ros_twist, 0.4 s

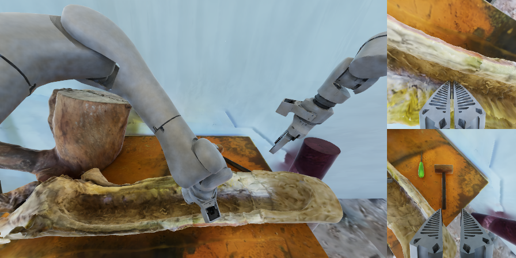R 380 -343 206, 30 17 -94, 74 -66 12, 59. L 235 19 42, 36 11 -92, -39 92 -4, 6. Base. Camera -117 24 581, 87 -1 -50, -1 -100 1

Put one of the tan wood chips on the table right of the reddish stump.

right_twist: {linear: {x: 0.000, y: 0.000, z: 0.000}, angular: {x: 0.00, y: 0.00, z: 0.00}}
right_gripper: {position: 0.060}
left_twist: {linear: {x: -0.006, y: -0.002, z: 0.002}, angular: {x: 0.00, y: 0.01, z: -0.01}}
left_gripper: {position: 0.004}
cmd_vel: {linear: {x: 0.000, y: 0.000}, angular: {z: 0.000}}
